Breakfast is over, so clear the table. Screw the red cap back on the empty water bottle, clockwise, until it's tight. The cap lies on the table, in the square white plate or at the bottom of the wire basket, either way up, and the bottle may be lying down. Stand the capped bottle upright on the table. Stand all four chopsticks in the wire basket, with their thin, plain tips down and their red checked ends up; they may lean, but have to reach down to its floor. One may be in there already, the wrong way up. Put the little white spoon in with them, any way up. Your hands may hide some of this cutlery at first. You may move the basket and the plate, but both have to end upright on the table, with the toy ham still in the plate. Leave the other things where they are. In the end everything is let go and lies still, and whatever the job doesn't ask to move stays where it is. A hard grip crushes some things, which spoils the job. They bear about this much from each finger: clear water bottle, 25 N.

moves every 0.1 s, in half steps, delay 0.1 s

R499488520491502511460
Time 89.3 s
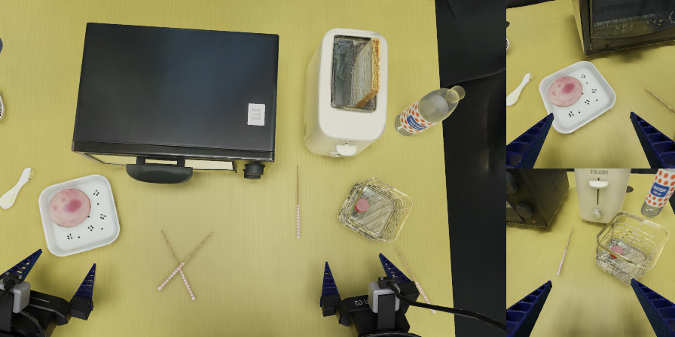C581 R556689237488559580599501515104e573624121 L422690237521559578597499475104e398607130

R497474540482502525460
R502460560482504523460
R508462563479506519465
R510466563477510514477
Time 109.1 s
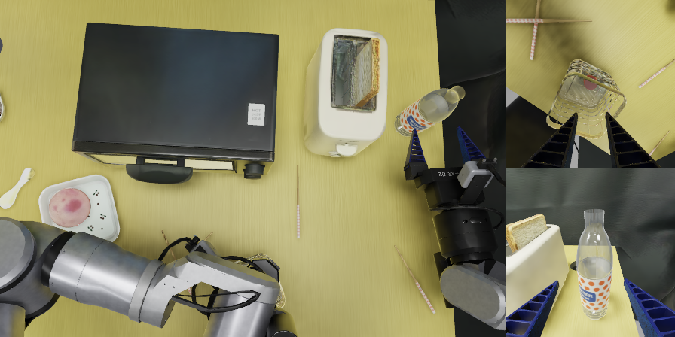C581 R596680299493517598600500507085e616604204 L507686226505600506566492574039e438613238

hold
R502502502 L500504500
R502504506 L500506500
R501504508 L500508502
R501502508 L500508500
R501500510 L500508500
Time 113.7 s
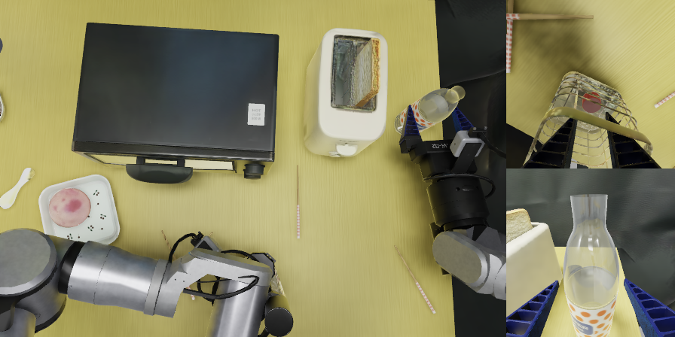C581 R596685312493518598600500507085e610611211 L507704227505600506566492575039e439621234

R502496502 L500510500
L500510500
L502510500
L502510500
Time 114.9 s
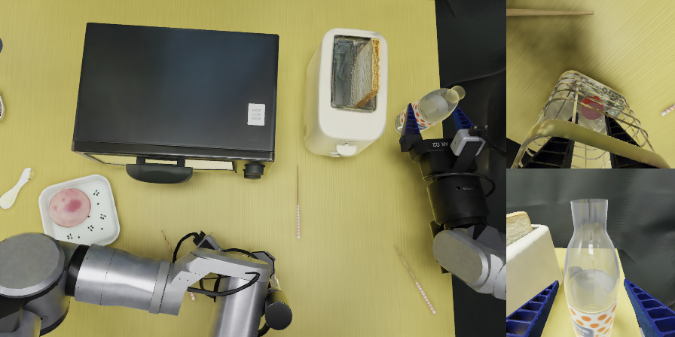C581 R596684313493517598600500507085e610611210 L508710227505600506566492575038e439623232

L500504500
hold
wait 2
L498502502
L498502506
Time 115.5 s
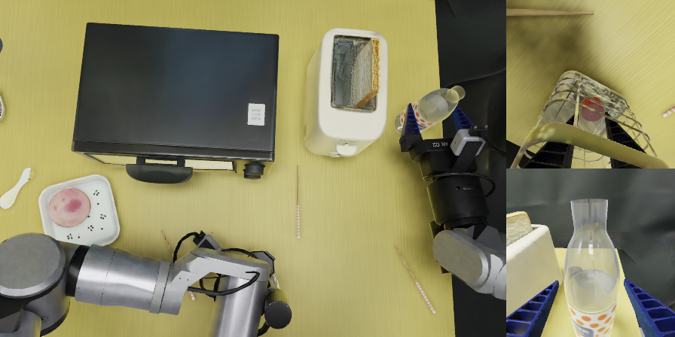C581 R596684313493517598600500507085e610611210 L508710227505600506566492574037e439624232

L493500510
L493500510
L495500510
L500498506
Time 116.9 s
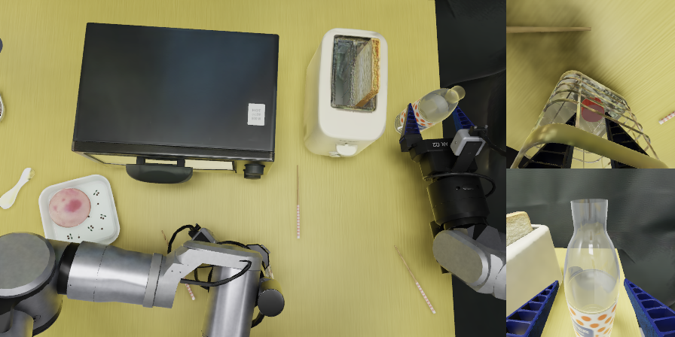C581 R596684313493517598600500507085e610611210 L505711230505600506566492574037e437623233

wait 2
R500500500502500500494 L500500502500500500494
R500500500502500500494 L500500502500500500494
R500502500500500500487 L500500500500500500487
R500500500500500500487 L500500498500500500487
R500500500500500500487 L500500498500500500487
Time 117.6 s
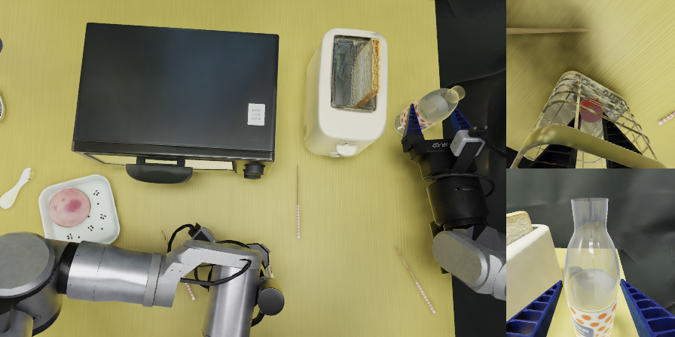C581 R596684313493517598600500507073e610611210 L505711231505600506566492574029e437622233

R500500500500500500487 L500500500500500500494
R500500500500500500487 L500500500500500500494
R500500500500500500487 L500500500500500500494
R500500500500500500487 L500500500500500500504
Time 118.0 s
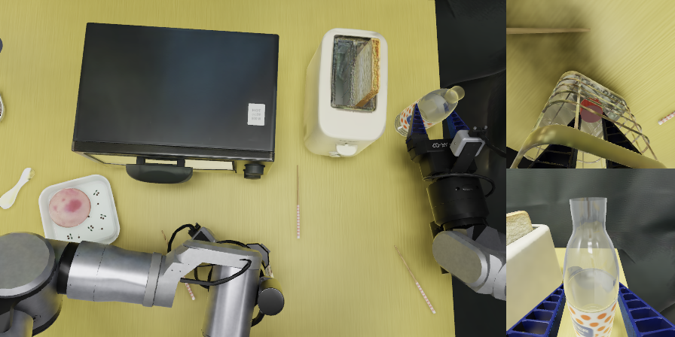C581 R596684313493517598600500507058e610611210 L505711231505600506566492574029e437622233

R500500500500500500487
R500500500500500500494
R500500500500500500494
R500500500500500500494
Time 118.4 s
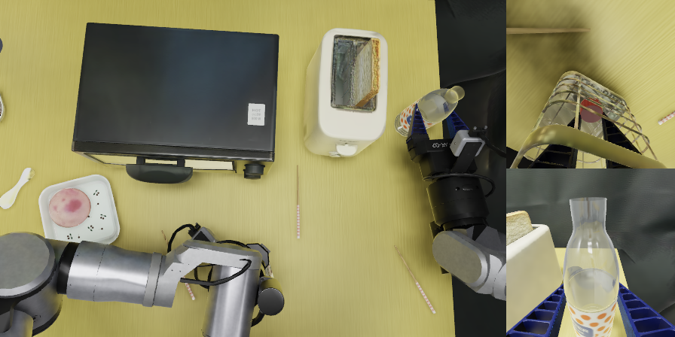C581 R596684313493517598600500507057e610611210 L505711231505600506566492574029e437622233

R500500500500500500504
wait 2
R501492492 L500494498
R499484482 L500488498
R499480478 L500484500
R496484476 L498484500
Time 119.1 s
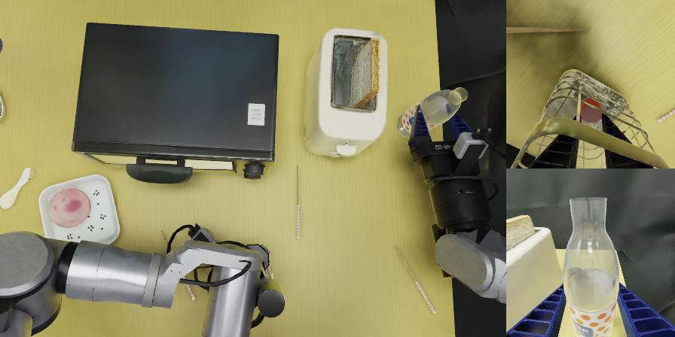C581 R596682311493517598600500507057e612609209 L505709231505600506566492574029e437622233

R498484476500498500500 L498484500
R497492482 L500490500
R497496480 L500488500
R494496474498498500500 L498484498
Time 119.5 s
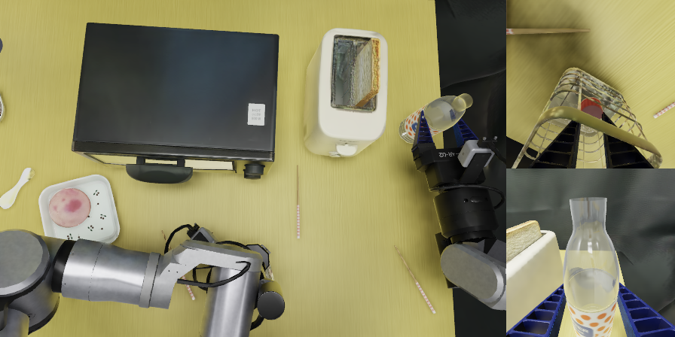C581 R596679307493516598600500507057e615606207 L505707231505600506566492574029e436621234

R496496470 L500480500
R494496470500498500500 L500480500
R494498472 L500482500
R492500471498496500500 L498482498
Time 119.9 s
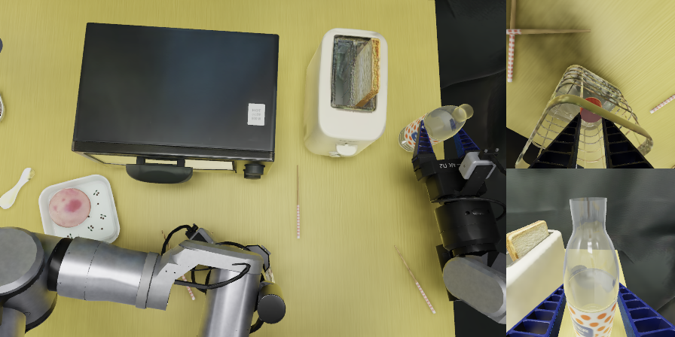C581 R595677302492517598600500508057e617603204 L505703230505600506566492574029e436619234

R490498471 L498480498
R490498469500496500500 L500478500
R488500469 L500478500
R490502471 L500480500e494500500
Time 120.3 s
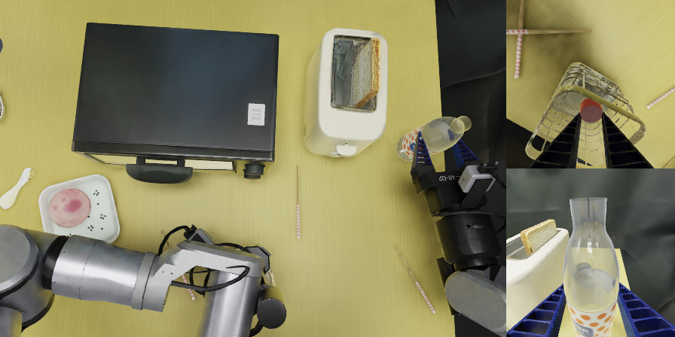C581 R593676296489517598599500511057e618602202 L505699230505600506566492574029e435618235

R488500473498496500500 L498480498e494502498
R486500473 L498480496
R486500473500496500500 L498480498
R484502471500494502500 L500478500
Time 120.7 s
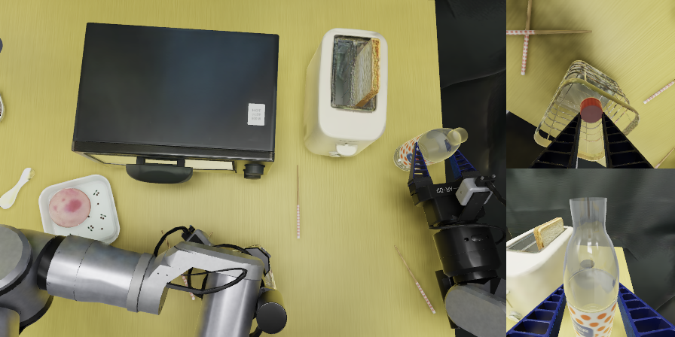C581 R590676291487517598599499513057e619601200 L504695230505600506566492574029e435617235

R488502473 L500478500
R484502475498496500500 L500478500
R480502477 L498480502
R482500477500496500500e505504482 L498480502
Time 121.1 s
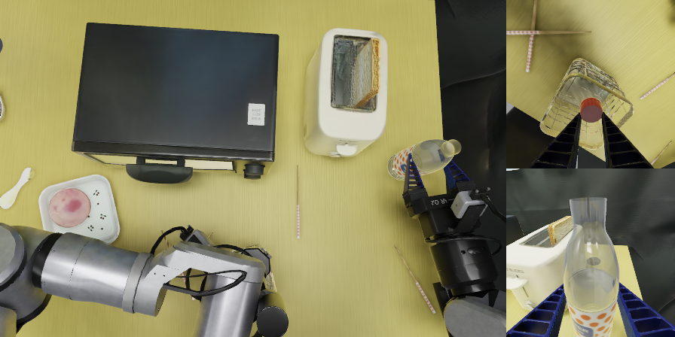C581 R587676286484517597599500516057e620600199 L504691230505600506566492574029e435615236

R480502475500494500500e505504482 L498478502
R484500477 L500478502
R479500481500496500500 L500480506
R477502480500494500500 L497480508500498502500
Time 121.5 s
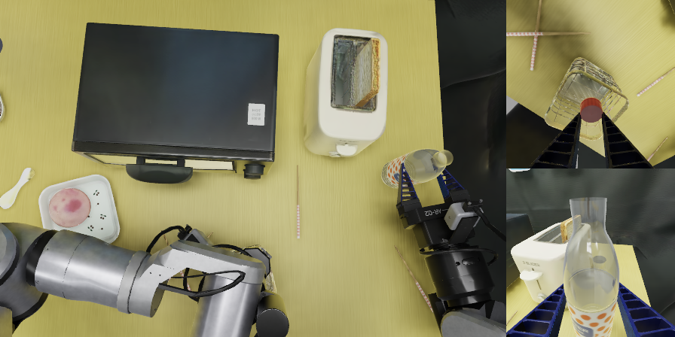C581 R583676282481517597598500519057e621601196 L504687230505600506566492574029e434613237

R477502480500494500500 L497480510
R475502478498494500500 L497480510
R475502478 L495482512
R475502482500494500500 L497482512
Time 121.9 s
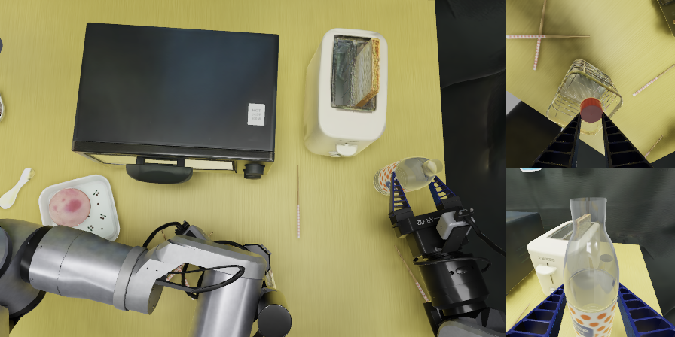C581 R578676278477517596597499523057e621601196 L503683232504600505566493575029e434610238

R475502482500494502500 L497482510500500502500e503474510
R473504482500494502500 L495482512e503470510
R471504482500494500500 L495482514500498502500
R473502484498494500500 L495484512
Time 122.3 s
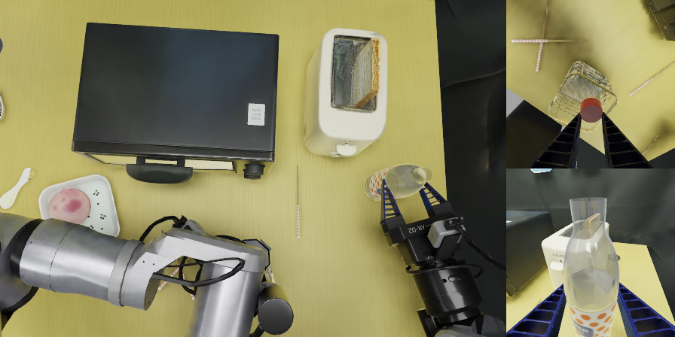C581 R573676275473516595596500527057e621602195 L503679234503600505566494575029e434606240

R473500486498494500500 L495484514500498502500
R473502486500494500500 L493482514
R471502486500494500500 L495482514500498502500
R471502486500494500500 L495482514e500472506
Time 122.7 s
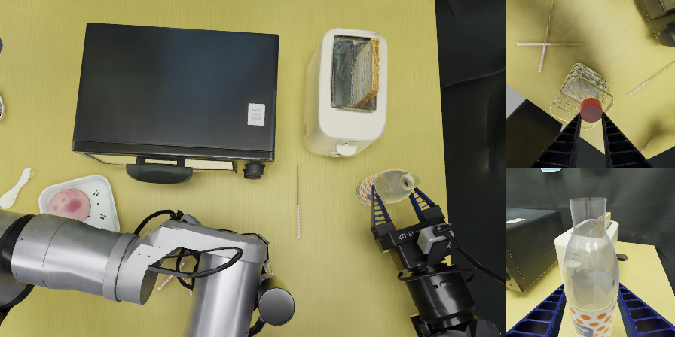C581 R568676272470517594595499531057e620603195 L502676236502600505565495576029e434603240

R473502486500494500500 L495484514e499470508
R471502486500494500500 L493484516500498502500
R471502488498494502500 L493484512
R469502488498494502500 L493484514500496502500
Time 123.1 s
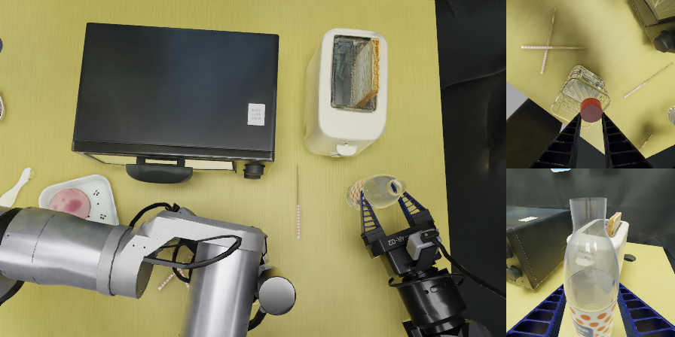C581 R563676270466517593594499535057e620604196 L501672238501600504564496577029e433599241

R469502490500492500500 L493484514
R469500490500492500500 L493484514
R470500492500494500500e499510492 L493484514500496502500e500474504
R468502492500494500500e499512492 L493484514e500472504
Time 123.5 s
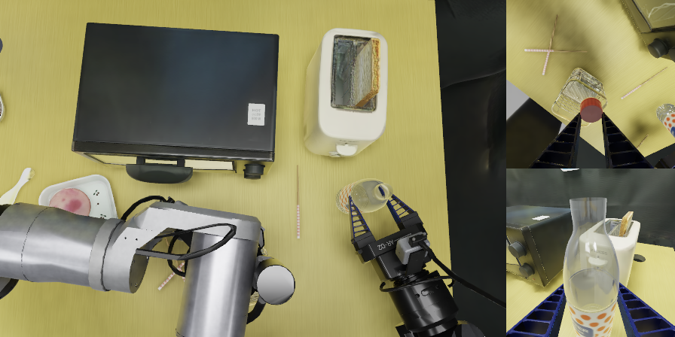C581 R557676268462517591592499539057e619605196 L499669240500600504563497578029e432597242

R470500492500494502500 L495484518500496502500
R470500492500494502500 L493484516
R470500492500494500500 L493484516500496502500
R468500492500494500500 L493486514
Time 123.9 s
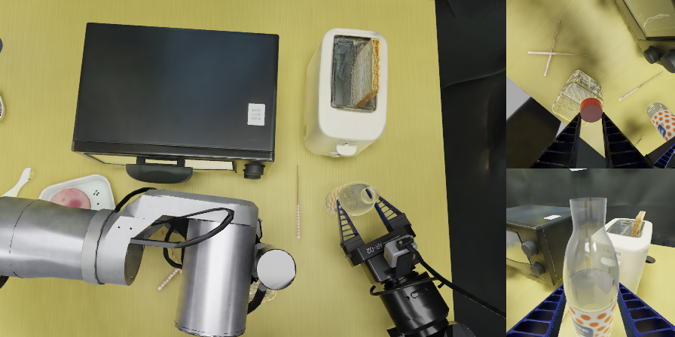C581 R551676267458517589591500542057e619607195 L498666243499600503561498579029e432593242

R468500494500494500500 L495484514500494500500
R468502494500494500500 L495484516500494500500
R468500494500494502500 L495484516500494502500e500474502
R470500492500494502500 L495484514e500472502
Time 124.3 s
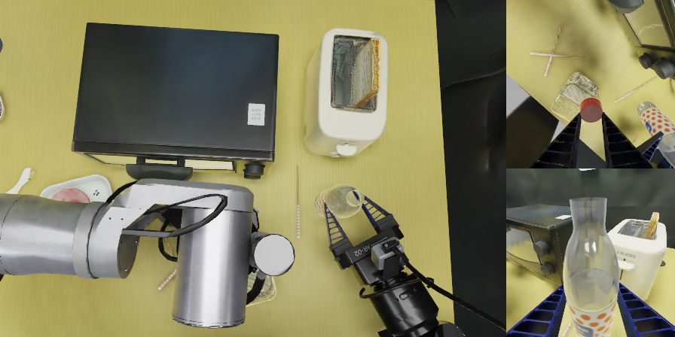C581 R545677266455517588589499546057e618609196 L497663245498600503558499582029e431591242

R470500494500494500500 L497484516500494500500
R468502494500494500500 L499486516500492500500
R468502494500494500500 L499484516500492500500
R468502494498494500500 L499484514498492500500
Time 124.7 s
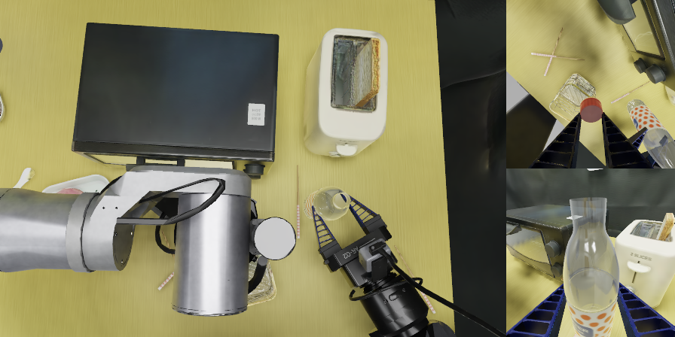C581 R540677264451517586587499549057e617611198 L497660248498600503554499584029e431587242

R468500496498494500500 L499484514500492500500
R468500496 L503486514500494500500e504478500
R468500496500496502500 L505486512500494500500e506478500
R468500496500494502500 L503486514500492500500
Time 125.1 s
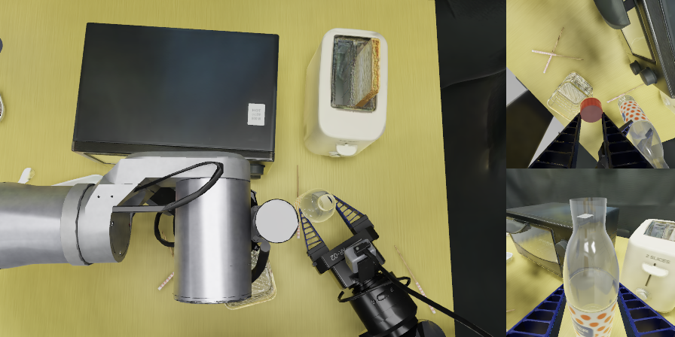C581 R534677263449518584585500552057e615613199 L497657251498600502550499586029e432584242

R470500496502494500500 L505488512498492500500
R472500496e494516496 L505488512500492500500
R472502498500496500500 L509488509500494498500
R470502498 L511486509498494498500
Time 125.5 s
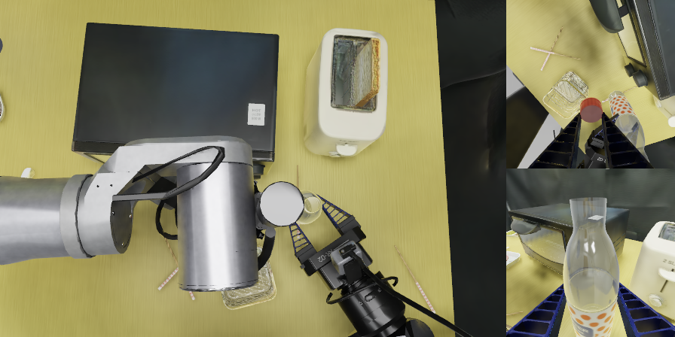C581 R528677263446517582583499555057e613616200 L498654253498600501546500589029e433582243

R470500498500496500500 L513486509498492500500e512482501
R468498498500494500500 L513488509500492500500e512480501
R470500498 L511490509500494498500
R470500498500496502500 L510492507500494498500
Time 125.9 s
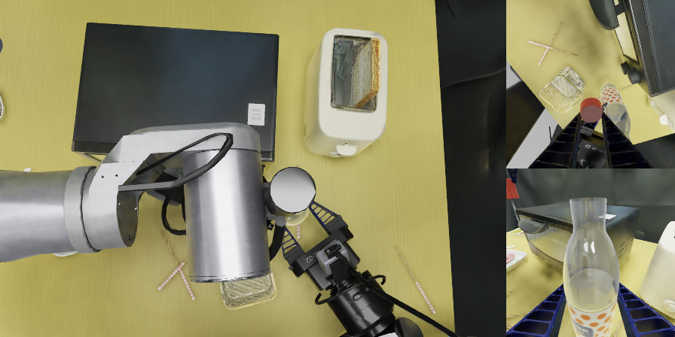C581 R522678262443518581582499558057e611618201 L500652255499600501541500591029e435580243

R470500498 L512492507
R470502500502496500500 L514492505500496500500
R470502500 L512492505498496500500
R472502500 L512494505498496498500
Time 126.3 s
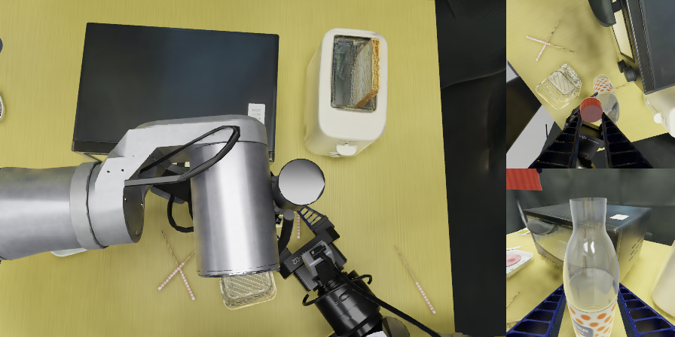C581 R516678261441517579580500560057e609621202 L502650256500600501538500592029e437579243

R474502498500498500500 L508500503
R474502500 L506506500
R476504500 L504510500e504494500
R478502501500498500500e490516493 L502510502e504494500
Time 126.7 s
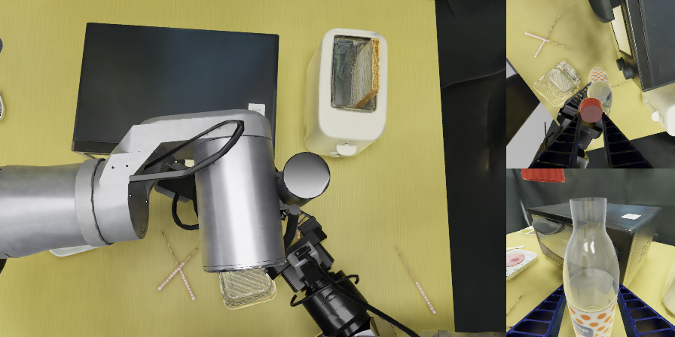C581 R510679261440517578580500561057e606625203 L504650256501600500537500593029e438579243

R482504501e493514491 L500506502500498502500
R484504499 L500506502
R486504499 L502506500
R488506499 L502506502
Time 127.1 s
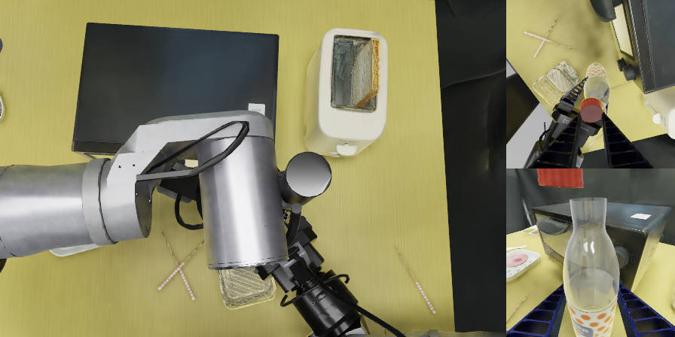C581 R506680261440518578579500561057e604627202 L504652257500600500536500593029e439578243

R490508499 L500508500
R492508499 L500508500
R494508500500498500500 L500506500
R494508500 L500506500
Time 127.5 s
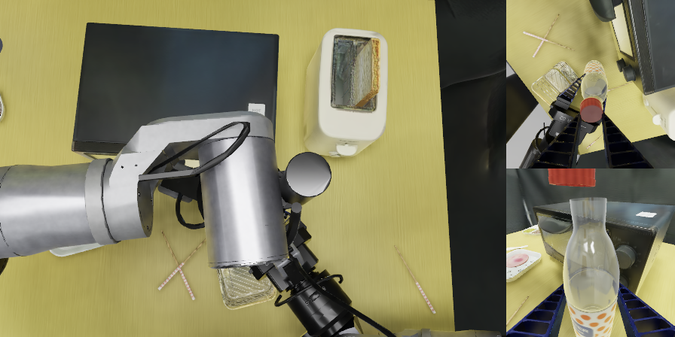C581 R504681260440517578579500561057e602629203 L504653257500600500536500593029e439579243

R492506499 L500508500
R490506499 L500508500
R492506499 L500506498
R492506499 L500506500
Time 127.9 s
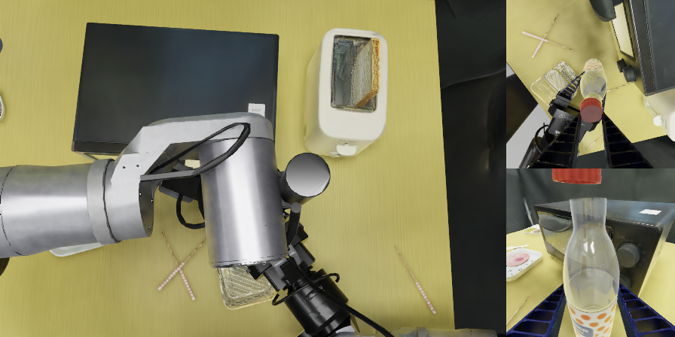C581 R503682260439517577579500562057e601630203 L504654257500600500536500593029e439579243

R492506497 L500506500
R492508497 L500506498
R492508497 L500506498
R492508497 L500508498
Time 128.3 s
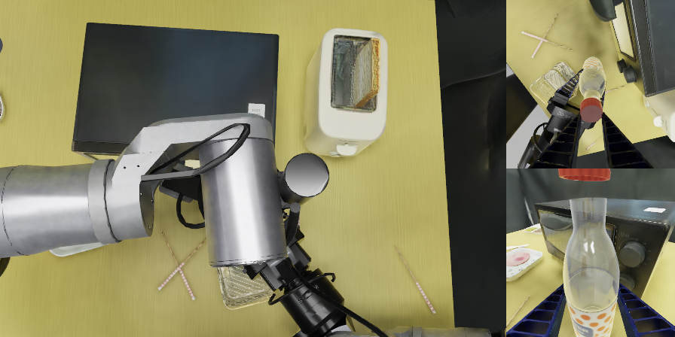C581 R502684260439517577578500562057e600631203 L504654257500600500536500593029e439580243

R494506498 L500506498
R498504498 L500504498
hold
hold
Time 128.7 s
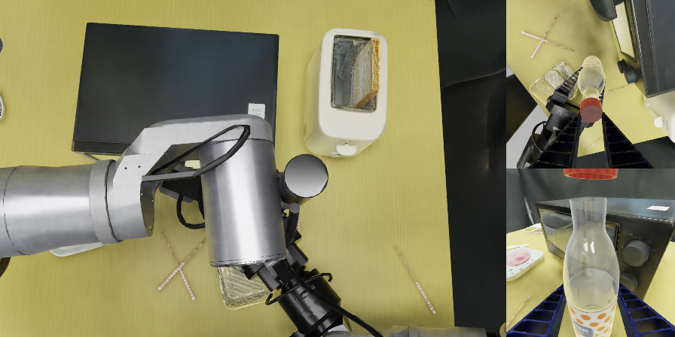C581 R501684260439517577578500562057e599632203 L504655257500600500536500593029e439580243

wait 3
L498504502500500500490
L496508502
L496508502
L496508502
L496506502
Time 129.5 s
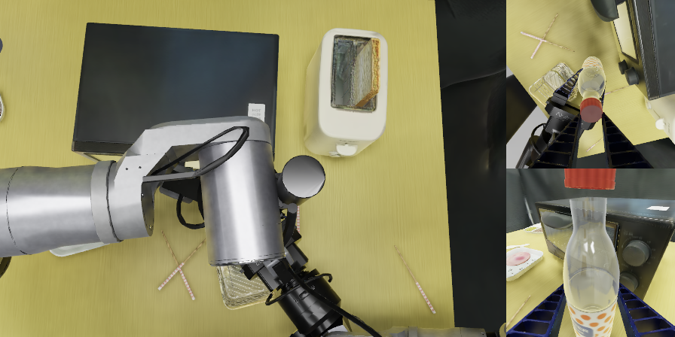C581 R501684260439517577578500562057e599632203 L504657257500600500536500593029e438581243

L496508502
L498508502
L498506500
L500506500
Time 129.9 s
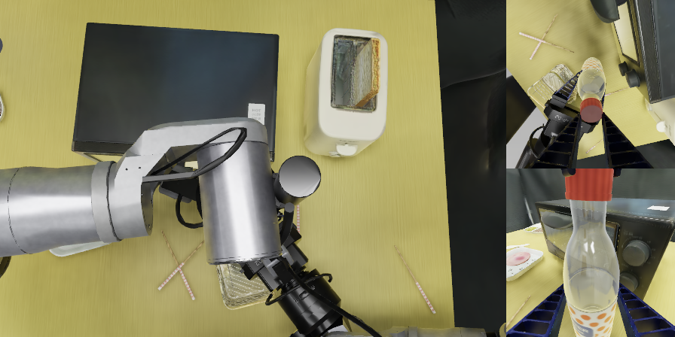C581 R501684260439517577578500562057e599632203 L503658257500600500536500593029e438582243

L500508500
L498506500
L498506502
L498508502
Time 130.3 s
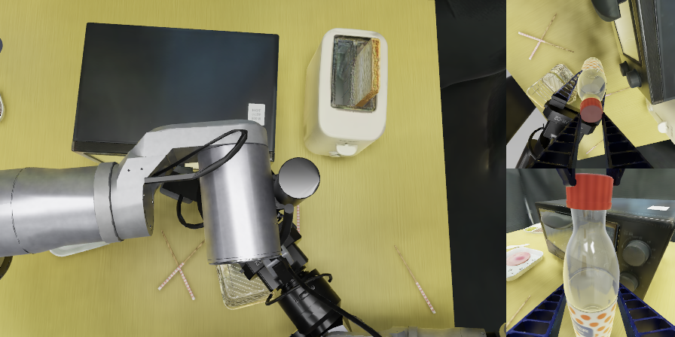C581 R501684260439517577578500562057e599632203 L504659257500600500536500593029e438582243

L498506502
L498506502
L498508502
L498508502
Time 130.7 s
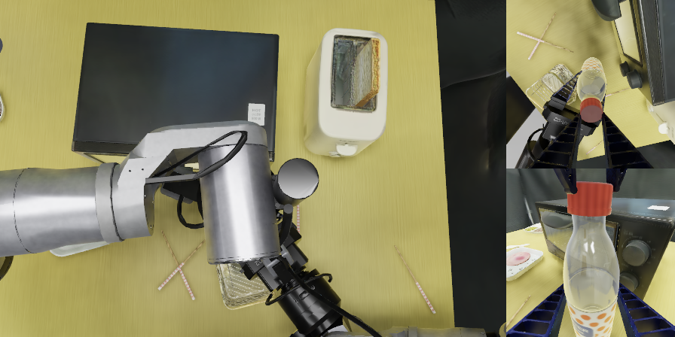C581 R501684260439517577579500562057e599632203 L504660257500600500536500593029e438583243

L500500500
hold
L500498500
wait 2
L498500500500518500490
L498502500500538500490
L500504500500544500490
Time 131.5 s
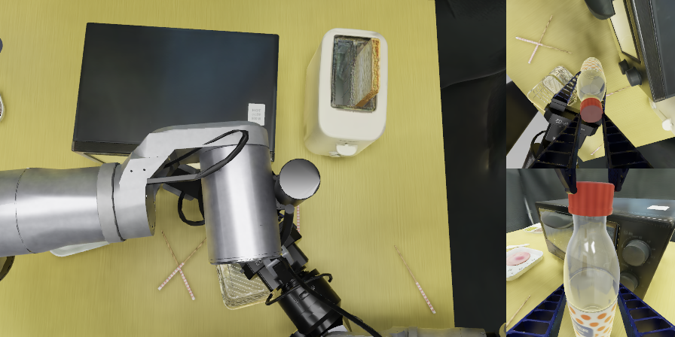C581 R501684260439517577579500562058e599632203 L504660257500600500546500589029e438583244

L500504500500544500490
L498504500500544500490
L498504500500544500490
L500504502500542500490
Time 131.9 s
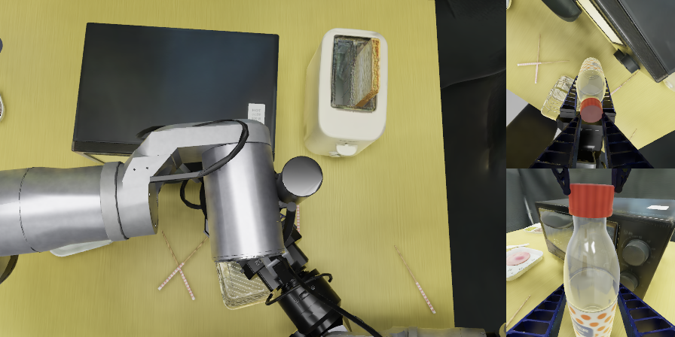C581 R501684260439517577579500562058e599632203 L504660257500600500573499568029e439583244

L500504502498542500490
L498504500498544500490e504516500
L498504500500542500490e504516500
L500504500500542500490
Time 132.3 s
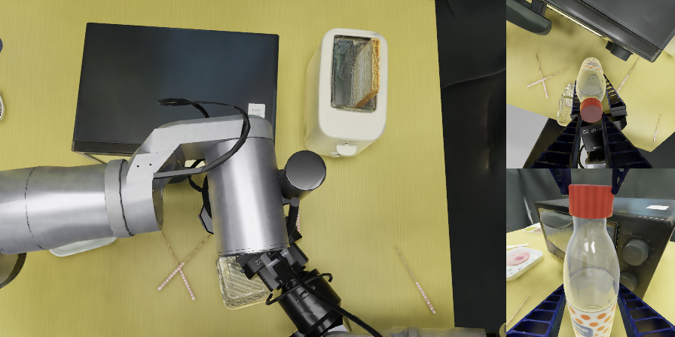C581 R501685260439517578579500562058e599632203 L504660257501600500591500541029e440585244

L500504502500544500490
L500504502500544500490
L500504502500544500490
L500502502502544500490
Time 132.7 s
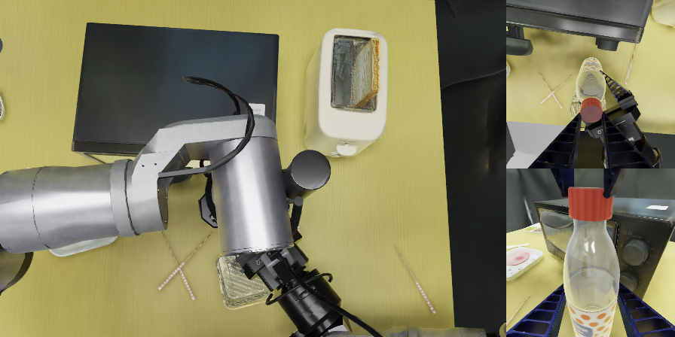C581 R501684260439517578579500562058e599632203 L504661256500600499600500508028e441586244

L500502502502542500490
L500502502500544500490
L502502502500544500490
L502502502500544500490
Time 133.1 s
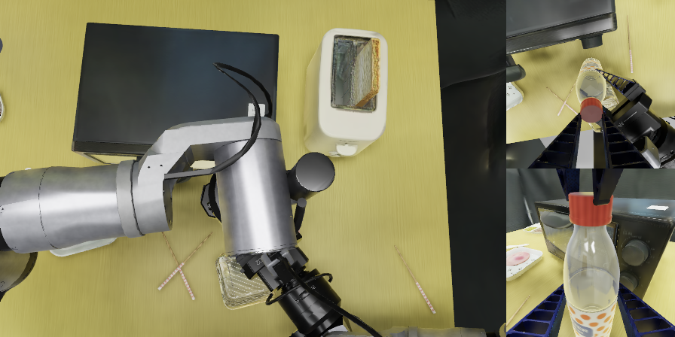C581 R501684260439517578579500562058e599632203 L503662256500600499597500475028e442586244

L502502502502544498490
L502504502502544498490
L502504502500544498490
L502504502500544500490
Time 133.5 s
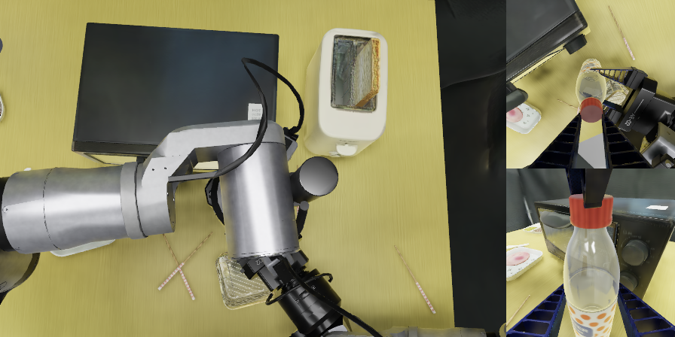C581 R501685260439517578579500562058e599632203 L503662256500600500583499444028e443586244

L502504502500544500490
L502502502500544500490
L502502500500544500490
L502502500502544500490
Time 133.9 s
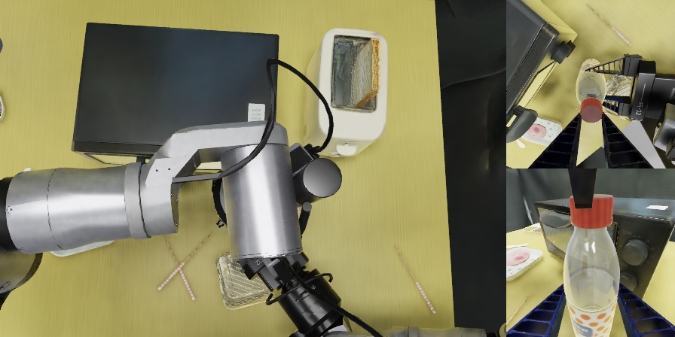C581 R501685260439517578579500562058e599632203 L503662257500600499560499420028e443586244

L502502500502544498490
L502502500500546498490
L502502500500544500490
L502504500500544500490
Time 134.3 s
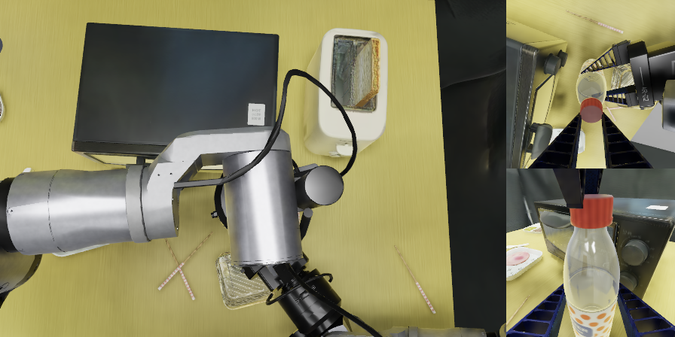C581 R501684260439517578579499562058e599632203 L503662257500600500530500405028e443586244

L502504500500546500490
L504504500500544500490
L504502500500544498490
L500500500500500500490
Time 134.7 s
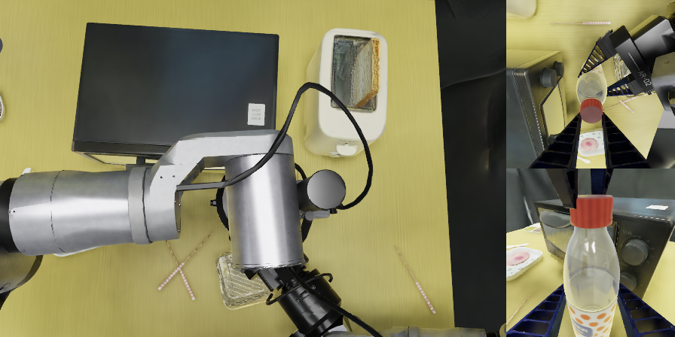C581 R501685260439517578579499562058e599632203 L503662257500600499498499400029e444586244

L500500500500500500490
L500500500500512500490
L500498500
hold
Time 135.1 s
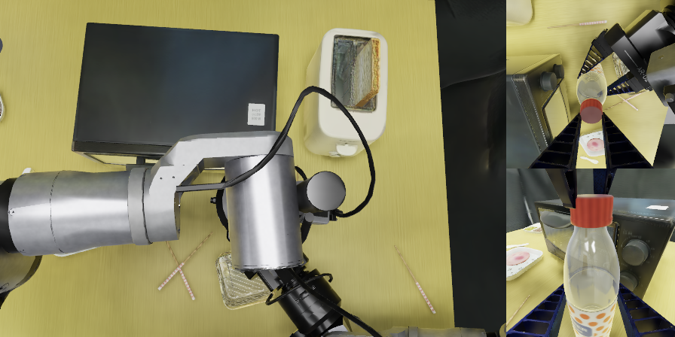C581 R501685260439517577579499562058e599632203 L503662257500600499494499400029e443586244

hold
L500500500500512500490
L502500500500524500490
L502500500500528500490
L500500500500500500490
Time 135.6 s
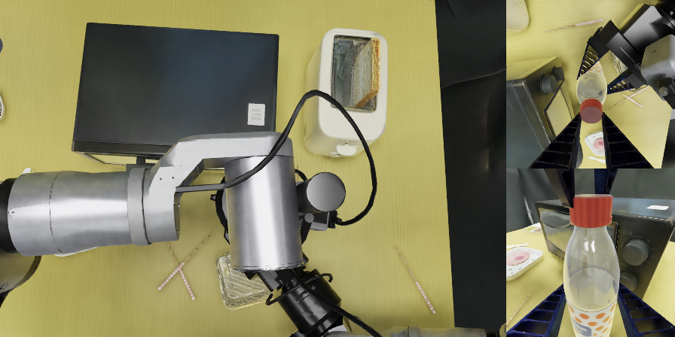C581 R501685260439517577579499562058e599632203 L503662257499600499483499401029e443585244

L500500500500500500490
L500500500500508500490
hold
hold
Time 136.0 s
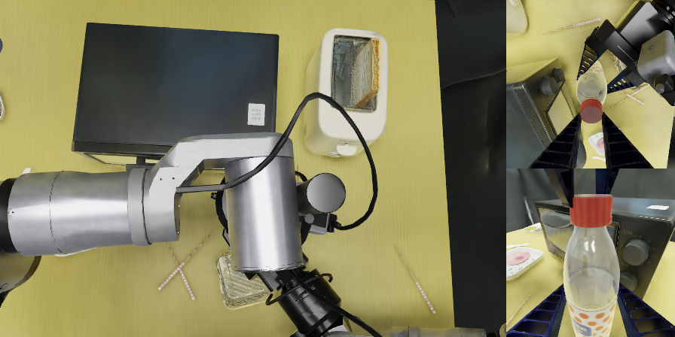C581 R501685260439517577579500562058e599632203 L503662257499600499481499402029e443585244

hold
R498500500500500500523 L500500500500500500516
R498500500500500500523 L500500500500500500516
R502498504502500500514 L500500500500500500511
